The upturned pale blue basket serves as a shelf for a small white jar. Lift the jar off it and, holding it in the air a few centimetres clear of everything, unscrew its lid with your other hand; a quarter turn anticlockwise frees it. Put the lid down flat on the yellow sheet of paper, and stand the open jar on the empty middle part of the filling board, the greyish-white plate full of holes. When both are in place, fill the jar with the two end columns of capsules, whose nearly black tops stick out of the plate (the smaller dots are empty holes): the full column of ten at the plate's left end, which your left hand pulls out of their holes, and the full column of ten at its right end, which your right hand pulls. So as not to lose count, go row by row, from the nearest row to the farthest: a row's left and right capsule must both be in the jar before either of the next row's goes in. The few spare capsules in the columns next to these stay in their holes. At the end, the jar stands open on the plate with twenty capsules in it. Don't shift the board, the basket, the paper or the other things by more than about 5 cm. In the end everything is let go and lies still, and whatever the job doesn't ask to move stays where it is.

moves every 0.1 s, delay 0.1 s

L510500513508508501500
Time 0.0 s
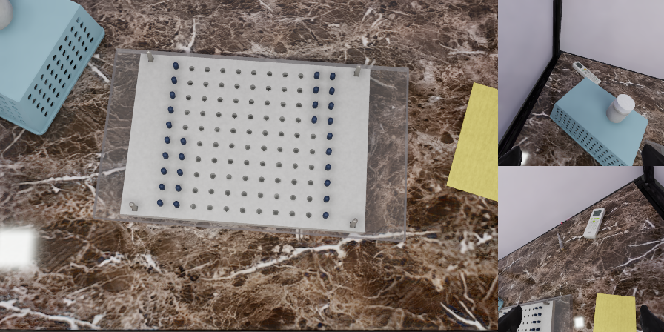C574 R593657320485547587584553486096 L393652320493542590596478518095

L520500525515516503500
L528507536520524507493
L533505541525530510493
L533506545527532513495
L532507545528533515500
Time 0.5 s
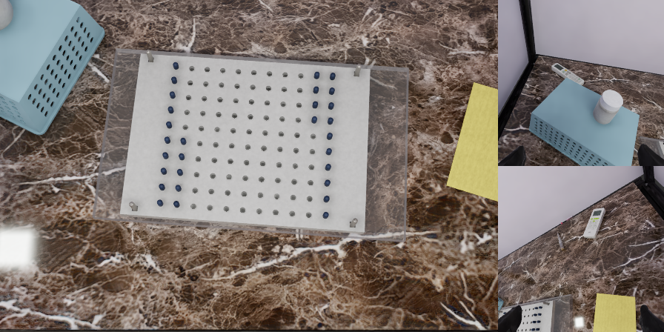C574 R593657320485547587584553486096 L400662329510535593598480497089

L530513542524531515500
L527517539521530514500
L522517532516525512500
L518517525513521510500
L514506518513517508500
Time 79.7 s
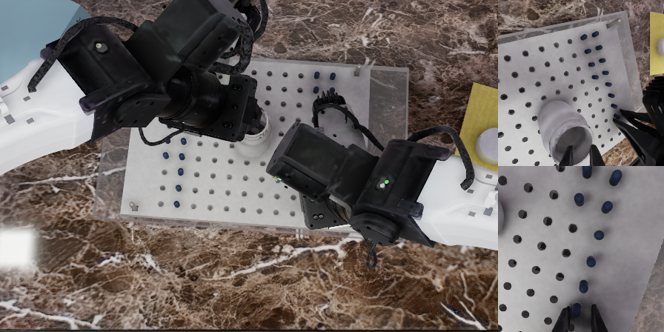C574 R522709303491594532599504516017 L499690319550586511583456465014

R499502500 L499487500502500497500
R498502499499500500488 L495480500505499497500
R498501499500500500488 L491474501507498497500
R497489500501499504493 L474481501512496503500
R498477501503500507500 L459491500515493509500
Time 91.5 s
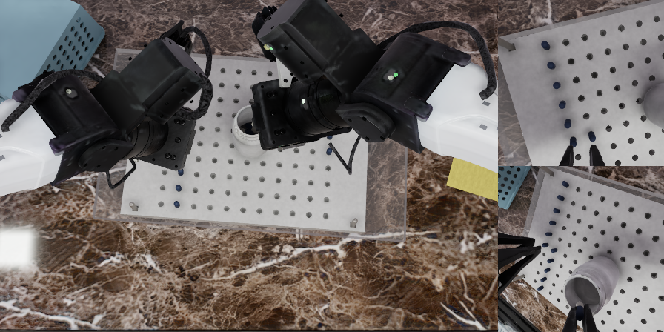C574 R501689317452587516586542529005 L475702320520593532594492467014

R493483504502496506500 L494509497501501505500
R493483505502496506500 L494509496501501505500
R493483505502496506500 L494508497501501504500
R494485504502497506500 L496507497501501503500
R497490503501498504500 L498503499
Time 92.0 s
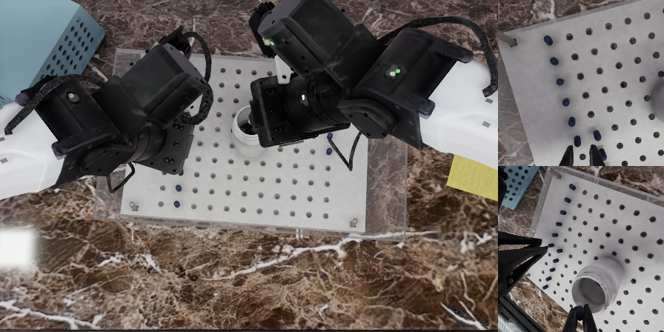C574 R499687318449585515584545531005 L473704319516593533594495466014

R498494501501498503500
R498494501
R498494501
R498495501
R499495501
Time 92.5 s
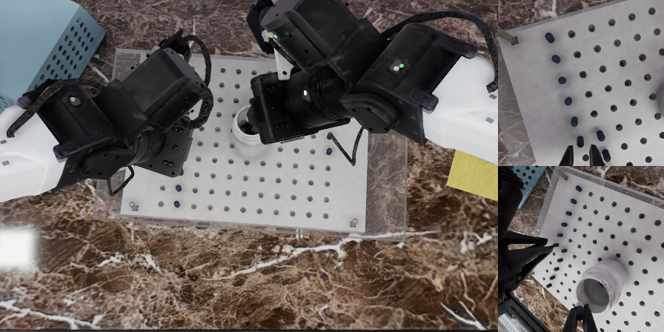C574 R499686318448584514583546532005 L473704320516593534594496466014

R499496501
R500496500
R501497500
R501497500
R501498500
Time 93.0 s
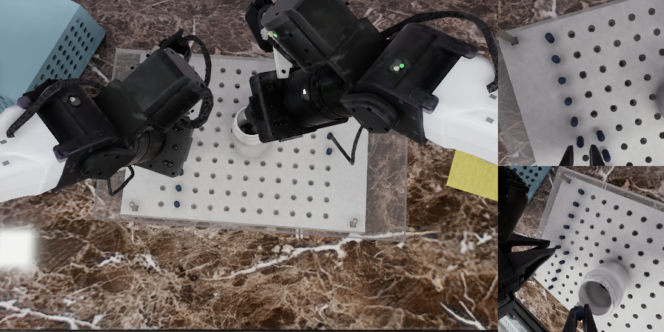C574 R499686318447584515582546533005 L473704320516593534594496466014

hold
hold
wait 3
R501507500499501498500 L500506499498500501500
R501513500498501497500 L499512498497500503500
R501516500497501496500 L498517498496500504500
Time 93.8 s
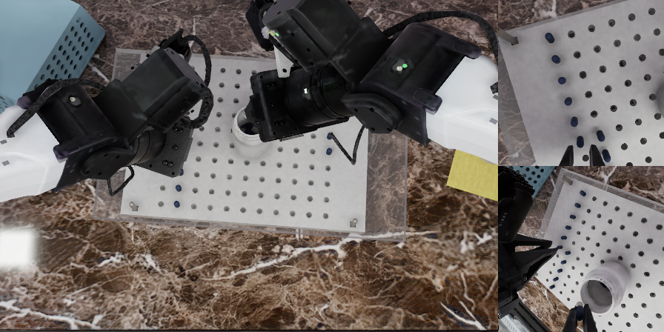C574 R499685318447583515582547533005 L473704319516593534594496466014

R501519500497501496500 L498518498496500504500
R501519500497501496500 L499512498497500503500
R501519500497501496500 L500506499
R501519500497501496514 L500502499
R501519500497501496513
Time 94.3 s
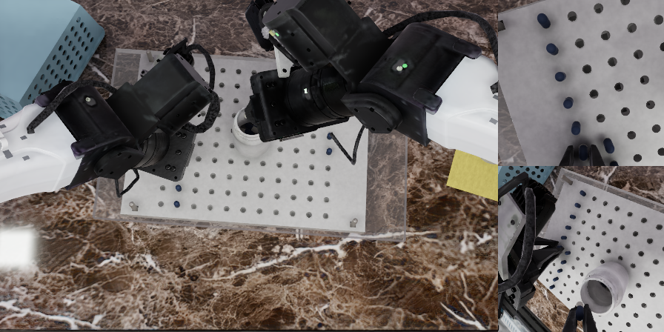C574 R499685318447583515582547533007 L472709319512594531594499466014

R501518499497501496510
R501513499497501497500
R501507499
hold
R501494499501500501500
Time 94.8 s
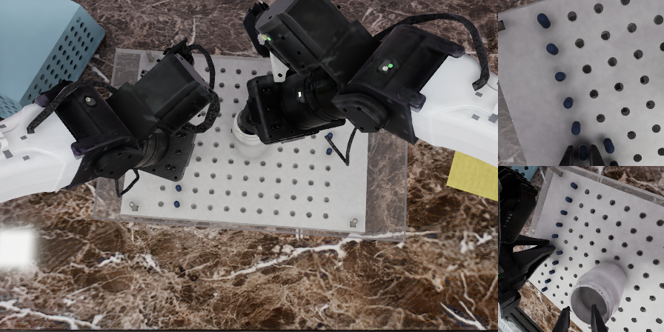C574 R499690318449585513584545532017 L472709319512594531594499466014

R501488499502500502500
R505481500504501502500 L500501499499500500492
R509474502507503503500 L500501499499500500492
R525480503510508497500 L501489500501500497500
R539488503513512493500 L501477500504500495500
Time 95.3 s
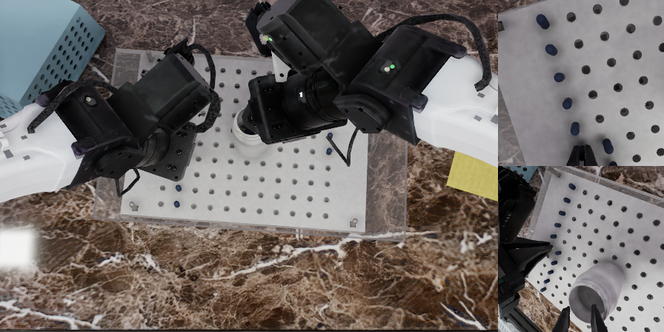C574 R501689318451586515585543531017 L472709319512594531594499466005

R548493500515516489500 L506451501507501488500
R552497497516518487500 L510426502511501481500
R541498496515515488500 L519416502510502477506
R528499494512511490500 L525419502507503475500
R516512496507507490500 L535441500499504477500
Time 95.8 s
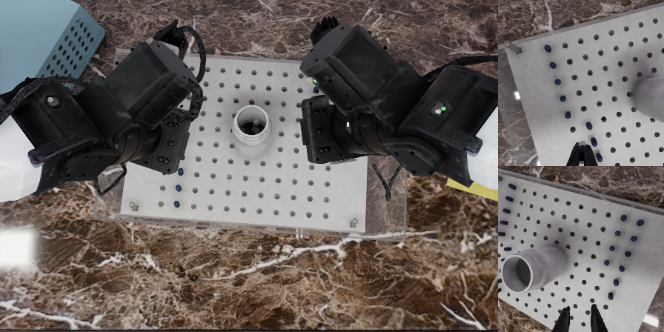C574 R517691316468589532594526521017 L475694319526590536593488464005

R511525497503505489500 L541461497492506480500
R510529498501504489500 L544473496488506481500
R509532498500503489500 L546481497486507482500
R507524497500502491500 L540492497486506486500
R504514497501501494500 L534496497487505488500
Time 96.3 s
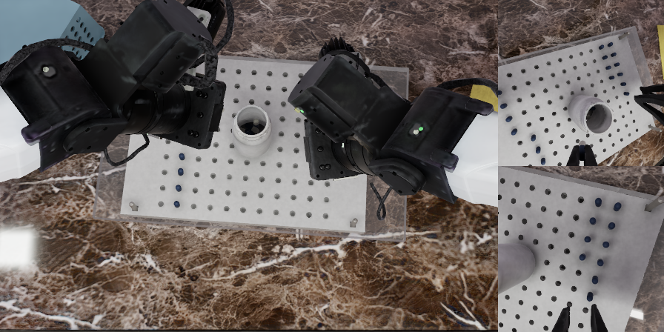C574 R521700315481592534598514516017 L491683319546585526585465460005

R502507498501500496500 L524499499490502492500
R501506498501500497500 L516501500492501494500
R501506498501500497500 L509498501495500496500
R501505498 L505494502497500496500
R501503498 L503490503499499496500
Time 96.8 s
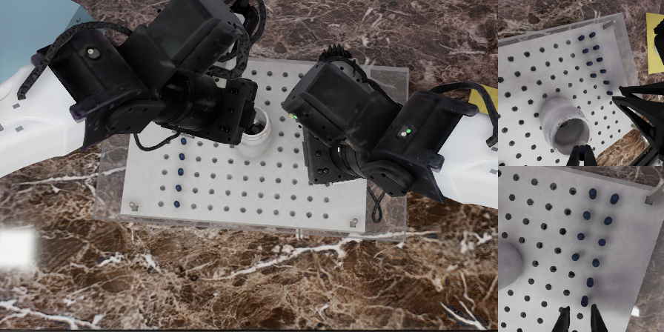C574 R522703314484593533598511515017 L498688318550585514582457463005

R501502498 L502487504500499496500
R501502497 L501487505501499496500
R501502497 L501487505501499496500
R501502498 L501488505501499496500
R502501499 L501488505501499496500
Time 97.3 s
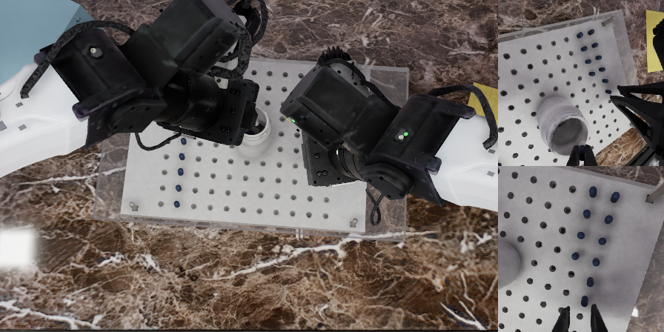C574 R522704314485593534598510516017 L499688318551585512582456463005

R502501500 L501489505502499497500
L501490503502499497500
L501492501
L501493501
L501493501
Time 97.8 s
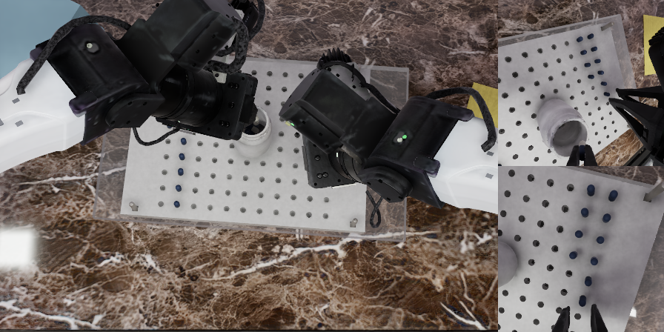C574 R522704314486593535598509516017 L499687319552584513582455464005

L500494500
L500496500
hold
L499503499
L499505499
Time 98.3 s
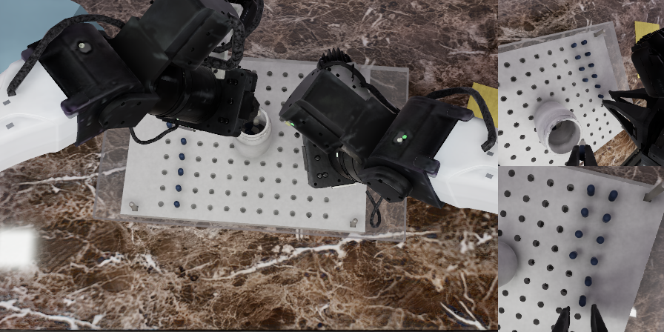C574 R522704314486593535598509516017 L499684319554583514581453463005

L499504499
L499504499
L499504499
L499504499
L499504499
L499504499
L499504499
L499503499
L499503499
L500502500
hold
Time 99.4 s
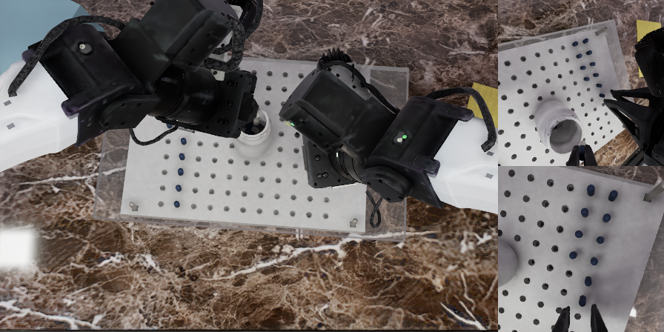C574 R522704314486593535598509516017 L499685319554583514581454464005

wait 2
R501506499499500499500 L500506500499500502500
R501512499498500497500 L501512500498500503500
R502517498497500496500 L501515500498500503500
R502521498496500495500 L501518500497500504500
R501514499497500497500 L501516500497500504500
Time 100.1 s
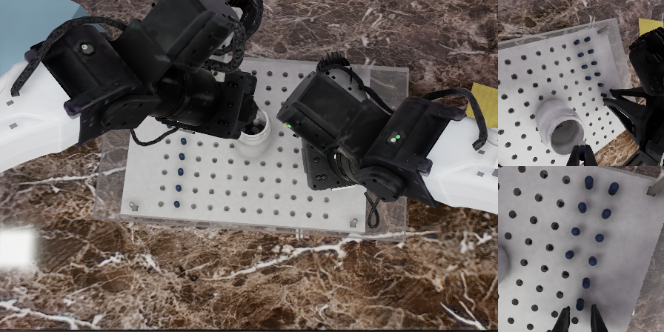C574 R523708313490594532599506515017 L499686319553584513581454464005

R500508499 L500513500498500503500
R500503500 L500509500499500502514
R500503500 L500506500499500502513
R500503500 L500500500500500500511
R500503500 L500494500501500499500
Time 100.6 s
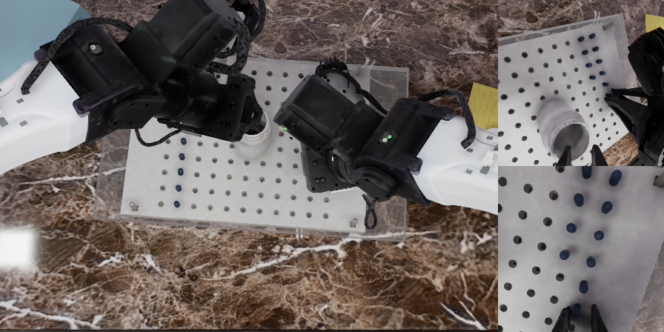C574 R523709313491594532599505515017 L499688319552585512582455464017

R500503500499500499488 L496486500504500499500
R500502500499500500488 L492479501506499499500
R499490500501500503493 L477485505511497505500
R499478501503500505500 L464492508515495510500
R494452502507499512500 L450501511518494516500
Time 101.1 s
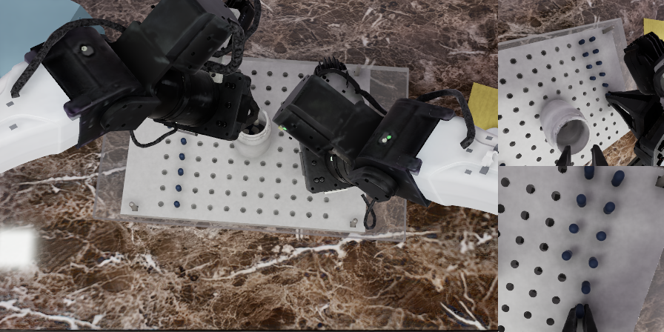C574 R523709313490594532599505516005 L497686319551585516583457464018

R489426503510498520500 L443505515520493520500
R481417503509496524506 L450508516518494518500
R474423501505493524500 L457509515515495516500
R465445501499489521500 L469519513508497515500
R457461500494485518500 L478530511504499515500
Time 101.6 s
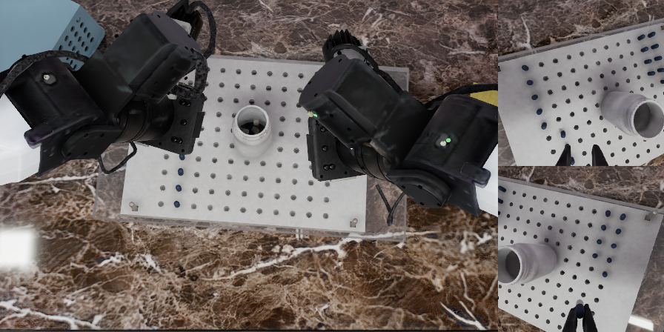C574 R517688314468587538595526520005 L479692322531589533592482465018

R457471502492483516500 L484532509501500513500
R457479506490482514500 L485537506499500513500
R465490507490484511500 L486531504499500511500
R470495507491486509500 L489520505500500508500
R479500504493489506500 L492512505501500506500
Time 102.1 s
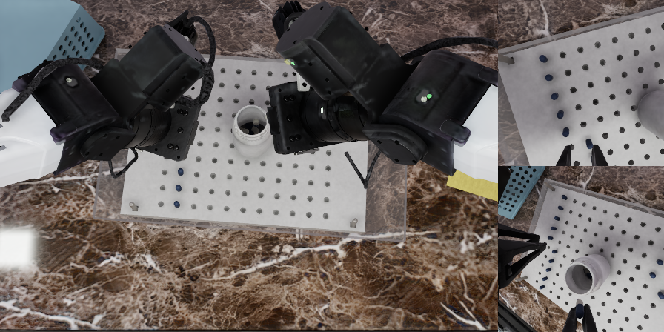C574 R504684317452584525587541528005 L476701323521592532593491465018

R485501504495491504500 L493511505501500505500
R490498504497494503500 L494510504501500505500
R494493504499495503500 L494509504501500505500
R496489504500496503500 L494508503501500504500
R496487504501497504500 L494507503501500504500
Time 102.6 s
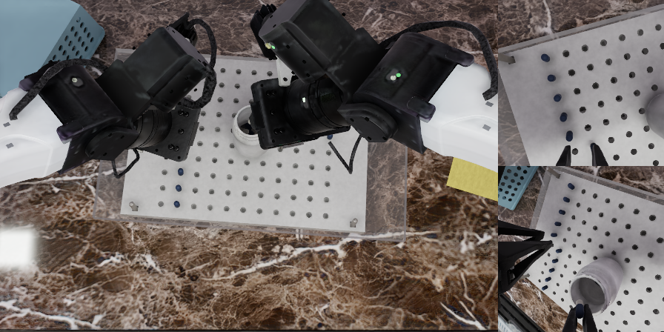C574 R500688317450585515585544530005 L475702323519593533594493465018

R496487505502497504500 L495506503501500504500
R496487505502497504500 L494507502500500504500
R497487505502497504500 L495506502500500503500
R497488505502498503500 L496504501
R497490503501498502500 L497502501
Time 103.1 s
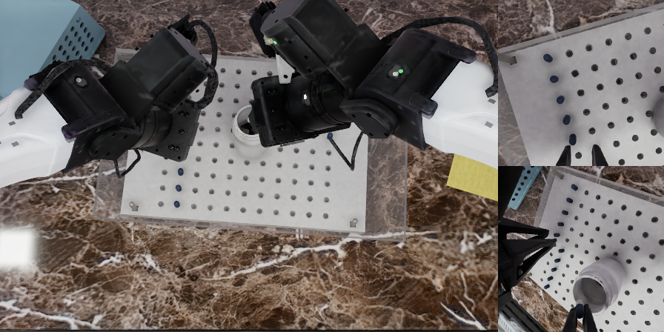C574 R499687318448584515583546531005 L474704324517593533594495465018

R498494500 L498501500
R500498499
R502502498
R502502499
R501502499
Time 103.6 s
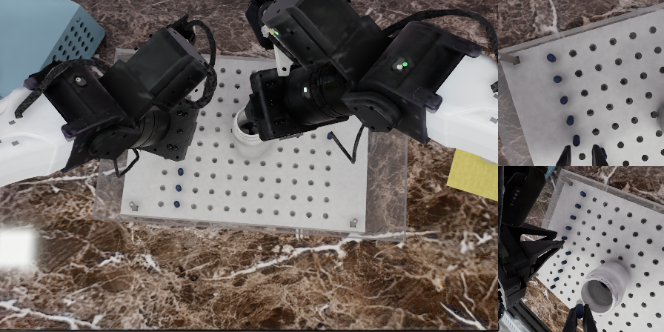C574 R499685318447583515582546533005 L474704324516593533594496465018

hold
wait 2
R500507500 L499506499499501501500
R500513501499501498500 L498512499498501503500
R500517501498501497500 L497517499497501504500
R500520501497501497500 L497518500497500504500
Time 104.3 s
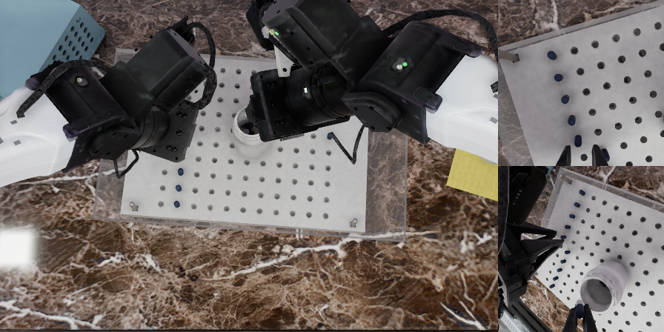C574 R499685318447584514582546533005 L473706324515594532594497465018

R500517500498501497500 L498512500498500502500
R500511500 L499506501
R501507500500501499514 L500502501
R501506500500501499513 L500502501
R501506500500501499510 L500502500
